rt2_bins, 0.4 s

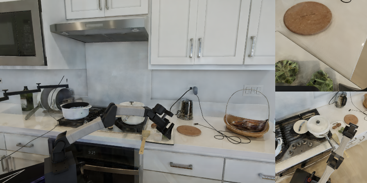R 657 -139 20, 73 -15 -67, -20 -98 0, 74. Camera -25 -814 497, 54 83 -17, 84 -54 1

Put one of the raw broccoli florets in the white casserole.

0 128 128 129 128 128 128 0
